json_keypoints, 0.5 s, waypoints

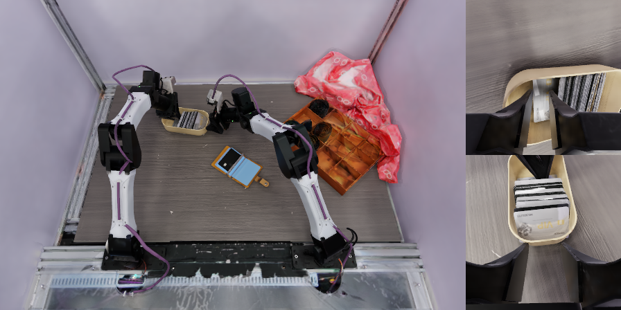R 511 72 42, 24 89 -40, 96 -27 -1, 50. L 556 217 26, 43 -34 -84, -18 -94 28, 25. Camera -158 -29 966, 49 1 -87, -1 -100 -2
{"right": {"points": [482.1, -33.8, 89.9, 477.6, 81.9, 42.9, 545.0, 63.0, 42.0]}, "left": {"points": [504.0, 257.3, 126.8, 551.7, 195.8, 32.7, 560.0, 237.9, 20.0]}}

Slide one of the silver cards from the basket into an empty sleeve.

{"right": {"points": [482.6, -34.1, 89.3, 477.6, 81.7, 42.5, 545.1, 63.1, 41.8]}, "left": {"points": [504.2, 256.5, 123.6, 551.8, 198.2, 28.1, 558.9, 235.3, 17.0]}}
